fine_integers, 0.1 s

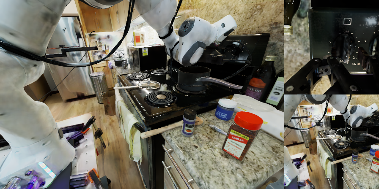R 888 -47 287, 96 -5 -29, 5 100 1, 43. Camera 197 -389 356, 37 81 -45, 89 -44 -7
88821,-4674,28736,548,18665,-313,4258

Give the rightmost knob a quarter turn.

90282,-4693,28142,467,18637,-359,4191
